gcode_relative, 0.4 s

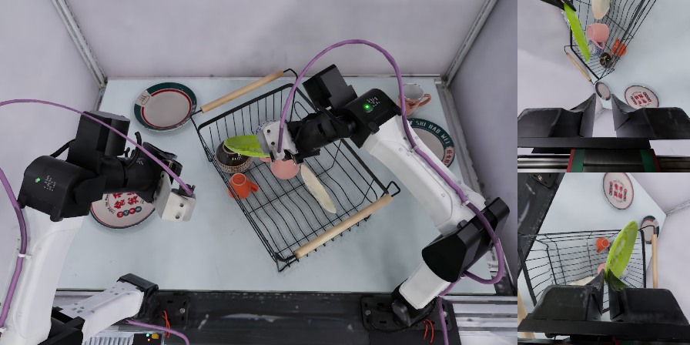R 272 -10 279, 2 73 -68, 84 35 40, 5. L 204 203 336, 43 -55 -72, -66 35 -66, 30. Camera -176 13 958, 51 3 -86, 2 -100 -2

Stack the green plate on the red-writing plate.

T1 G91 G1 X-16.5 Y35.2 Z-9.6 A0.5 B-12.8 C16.5 S0.0
T2 G91 G1 X0.6 Y-0.4 Z0.0 A0.3 B0.1 C-0.3 S30.8
